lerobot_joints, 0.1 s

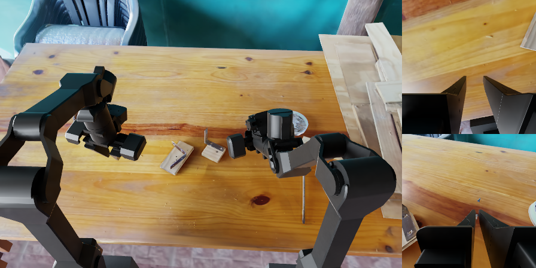R joints 10 106 38 33 -9 -7, 425 -131 33, 78 28 -56, 35 -93 2, 4. L joints 1 97 69 -62 0 16, 295 237 81, 0 0 -100, -26 -97 0, 25. Camera -115 -11 739, 60 3 -80, 5 -100 0
{"right_j1.pos": 9.7, "right_j2.pos": 106.0, "right_j3.pos": 38.0, "right_j4.pos": 33.3, "right_j5.pos": -8.6, "right_j6.pos": -7.0, "right_grip.pos": 5, "left_j1.pos": 1.0, "left_j2.pos": 96.9, "left_j3.pos": 69.0, "left_j4.pos": -62.2, "left_j5.pos": -0.2, "left_j6.pos": 16.1, "left_grip.pos": 29}

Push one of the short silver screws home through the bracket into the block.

{"right_j1.pos": 9.0, "right_j2.pos": 111.6, "right_j3.pos": 32.0, "right_j4.pos": 54.9, "right_j5.pos": -10.8, "right_j6.pos": -6.9, "right_grip.pos": 2, "left_j1.pos": 1.0, "left_j2.pos": 96.9, "left_j3.pos": 69.0, "left_j4.pos": -62.2, "left_j5.pos": -0.2, "left_j6.pos": 16.1, "left_grip.pos": 30}
